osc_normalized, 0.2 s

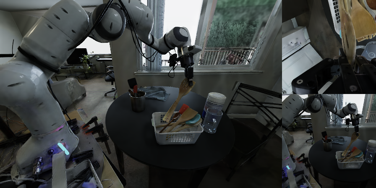R 664 -270 341, -33 -47 -82, 73 42 -54, 11. Camera 68 -495 577, 59 66 -46, 74 -68 -3

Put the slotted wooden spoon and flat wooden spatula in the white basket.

[-0.014, -0.003, -0.056, 0.005, 0.007, -0.012, 1.00]
